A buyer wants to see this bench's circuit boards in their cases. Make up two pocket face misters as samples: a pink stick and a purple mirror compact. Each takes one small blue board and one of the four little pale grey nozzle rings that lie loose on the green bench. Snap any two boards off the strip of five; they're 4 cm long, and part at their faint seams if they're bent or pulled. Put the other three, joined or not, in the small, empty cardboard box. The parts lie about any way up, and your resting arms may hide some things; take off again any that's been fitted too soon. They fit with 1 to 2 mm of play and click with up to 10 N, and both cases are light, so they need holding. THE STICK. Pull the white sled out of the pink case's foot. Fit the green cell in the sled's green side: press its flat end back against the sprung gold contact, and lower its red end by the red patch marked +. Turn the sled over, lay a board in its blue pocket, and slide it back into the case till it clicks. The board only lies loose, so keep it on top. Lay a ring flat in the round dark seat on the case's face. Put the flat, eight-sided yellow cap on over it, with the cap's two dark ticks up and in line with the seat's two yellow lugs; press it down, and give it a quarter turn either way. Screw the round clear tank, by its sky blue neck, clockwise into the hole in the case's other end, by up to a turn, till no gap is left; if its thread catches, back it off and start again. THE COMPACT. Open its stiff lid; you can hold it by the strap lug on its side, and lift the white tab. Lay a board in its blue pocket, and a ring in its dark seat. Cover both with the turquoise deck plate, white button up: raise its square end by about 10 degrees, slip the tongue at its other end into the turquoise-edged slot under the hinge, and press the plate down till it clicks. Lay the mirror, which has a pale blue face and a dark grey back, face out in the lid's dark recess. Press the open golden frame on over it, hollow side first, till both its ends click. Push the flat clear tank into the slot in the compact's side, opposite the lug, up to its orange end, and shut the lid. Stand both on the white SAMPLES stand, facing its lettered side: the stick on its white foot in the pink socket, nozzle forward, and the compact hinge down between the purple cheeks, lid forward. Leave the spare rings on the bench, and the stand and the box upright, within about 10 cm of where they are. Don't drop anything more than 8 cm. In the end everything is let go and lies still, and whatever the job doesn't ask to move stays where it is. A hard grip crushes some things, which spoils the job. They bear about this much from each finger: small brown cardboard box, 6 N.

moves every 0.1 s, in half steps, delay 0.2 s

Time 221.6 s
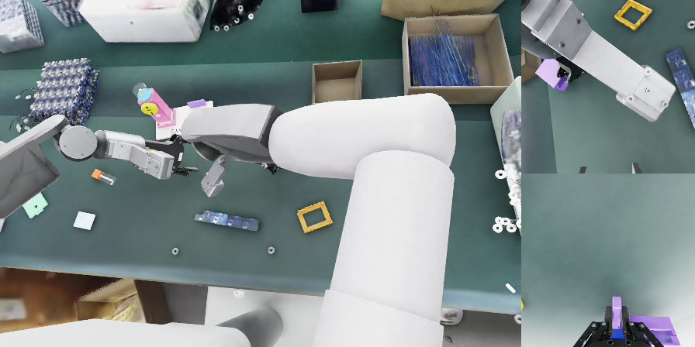C568 R479679320532593517455499590009e521577279 L431667321557580516468540414058e336597255

R472500495495526518491 L525512485481482473500
R468506494493522520491 L525514485481482473500
R474514491493520520491 L525512485479484471500
R482514495495514514491 L523512487479482471500
R492514496496508508491e502508498 L525512487479482473500
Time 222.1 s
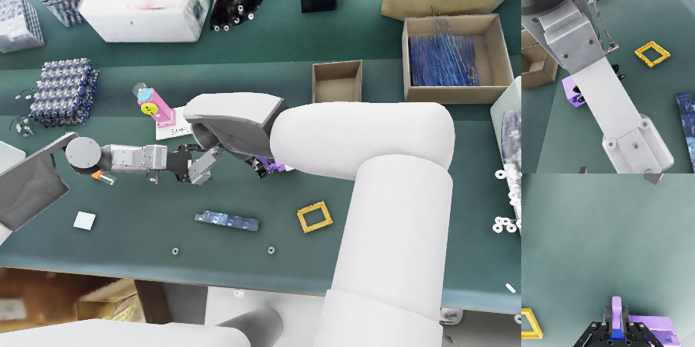C568 R472681316520598505476500597009e521579279 L438669317574567513491528404058e336603250

R496510500 L525512485481484475500
R502504506 L521510487485486479500
R500500508 L515510489487488483500
R500500506 L508504496494494490500
R502500504 L506502498494496492500
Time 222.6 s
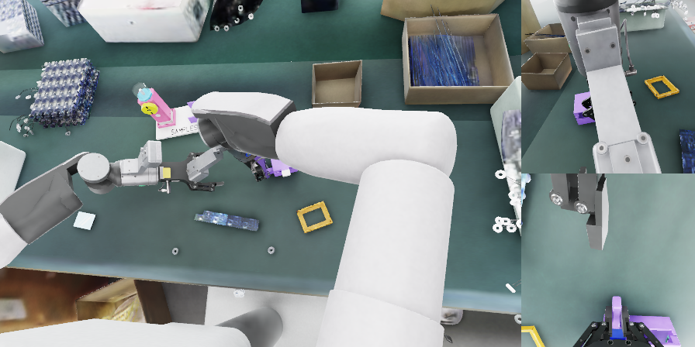C568 R470684315515599502481501598009e522582278 L444672313585551515510512401058e337608247

R502500504 L510500500494494490500
R502500504 L510504496493492488500
L510504496493492488500
Re494490502 L506502498496496494500
Re494488504 L506500500496496494500
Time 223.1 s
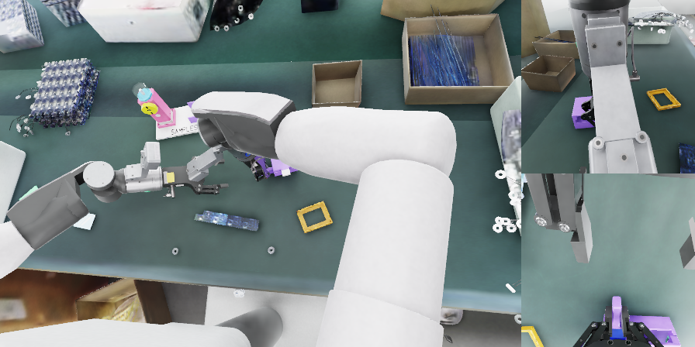C568 R470684315515599502481501598009e522581278 L446673312588544517517504402058e338611245

L508498500496496492500
L506502500496498494500
hold
L500498504
L500496504
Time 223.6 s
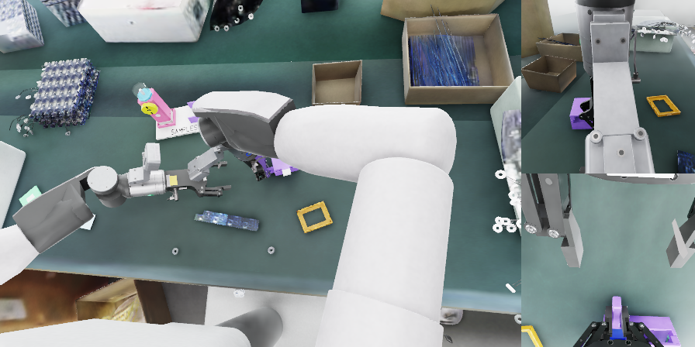C568 R471684316515599502481501598009e522581279 L447674311589541517519500402058e339612244

L500496504
hold
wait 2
R500500500500500500517
R500500500500500500517
R500500500500500500514
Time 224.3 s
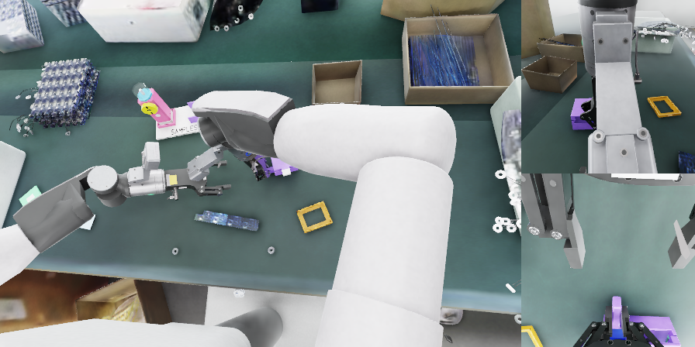C568 R470684316515599502481501598010e521580279 L447673311590541517519500402058e339612244

hold
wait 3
R498498500
R498496500
R498482500
R496470498
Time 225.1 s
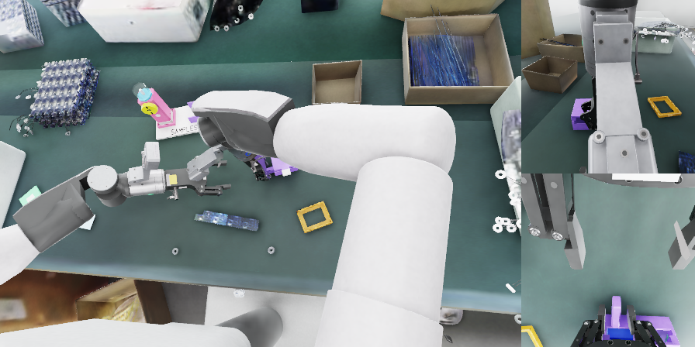C568 R470684316515599502481500598025e521580279 L447673311590541517519500402058e339612244

R494454498502502500500
R494446496504504502500
R498456494510508506500
R506470492514512507500
R513490483519516511500
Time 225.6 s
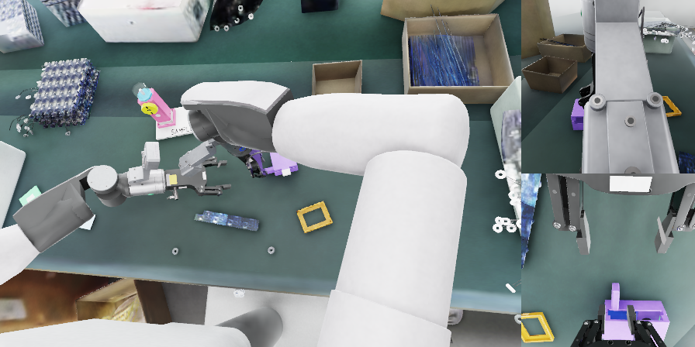C568 R469675316515599505484498599025e524576278 L447673311590541517519500402058e339612244

R517504477523518513500
R521512469523520515500
R519514469523522515500
R521514469523522515500e545494472 L502500500
R529508479529522511500 L504502500
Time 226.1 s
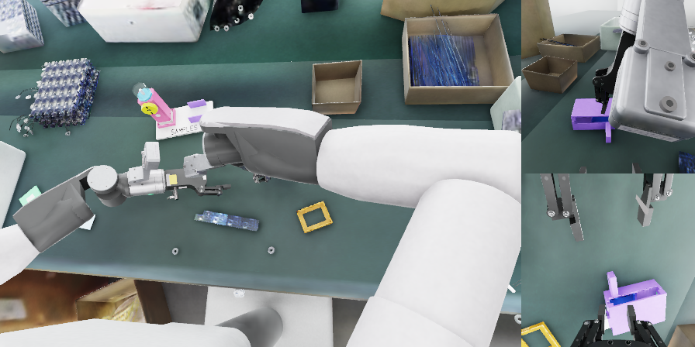C568 R473673312505597525503475597025e540583269 L447673311590541517519500402058e340613245

R533506478529524513500 L520510503
R531510472527526515500e555550441 L536518506
R523514469517524519500 L550524506
R511512475511520521500 L550526506
R509508484507514514500 L538520502
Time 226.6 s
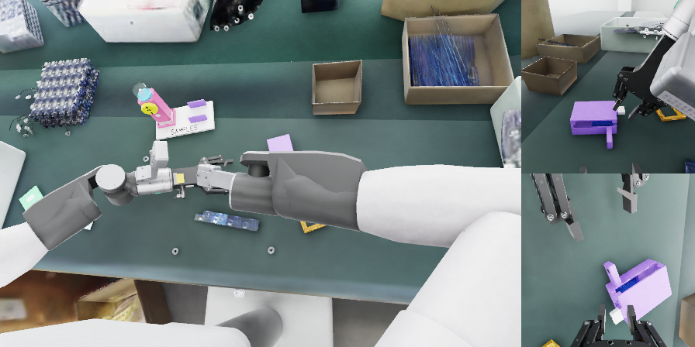C568 R478674310501589545524456587025e549587261 L452675313590540518519500402058e343615246

R507508486507516518500e521502473 L526516501
R504504490509522528500e527498469 L522514503
R512504491509524528500 L514510499
R511506489509524528500 L506506498
R509508488507524530500 L500506498
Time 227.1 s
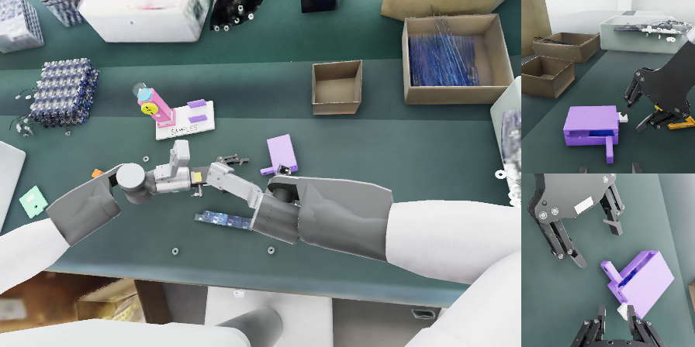C568 R479675308493584554547455576025e556591251 L460679314590540517519500402058e349619249

R509508488507524530500 L500504498
R510506490509526528500 L500504498
R509506488509524528500 L500504498
R507508488509524528500
R511508487509524528500
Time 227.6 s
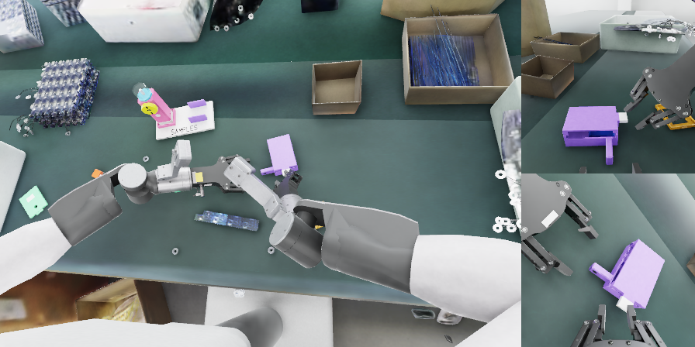C568 R481675307485574565574465558025e562594241 L461679314590540517519500402058e349620249

R507508488507524530500
R511508489507524528500
R512508491509524528500
R511510489509524528500e500526468
R510510490507522526500e499526472
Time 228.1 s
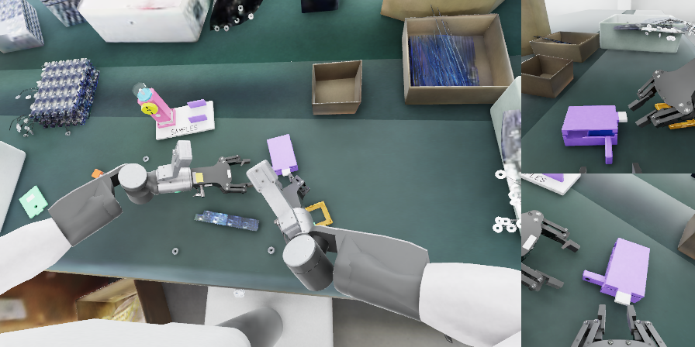C568 R483675306481563576591483537025e564598234 L461679314590541517519500402058e349620249

R509512488505520522500
R506508492505514516500
R502506494502508510500
R500504498
hold
